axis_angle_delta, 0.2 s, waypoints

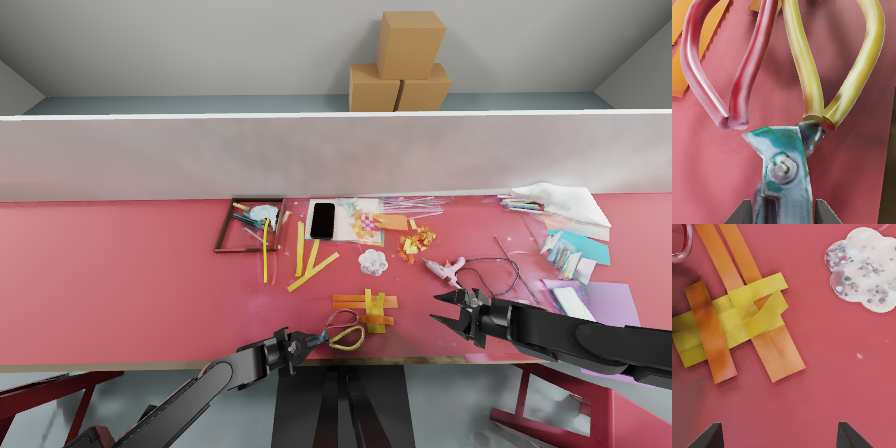R 262 -220 167, 30 60 -74, 90 -44 1, 43. L 188 95 50, 22 -74 -63, -96 -28 0, 24. Base. Camera 217 26 665, 49 0 -87, -1 -100 0

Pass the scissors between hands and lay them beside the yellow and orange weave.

right rotation: 0.51 -0.85 0.16 0.1; gripper: 4.4
left position: -0.5 0.6 -0.9; rotation: 0.79 0.37 0.49 0.9; gripper: 0.0
base: 0.0 0.0 0.0
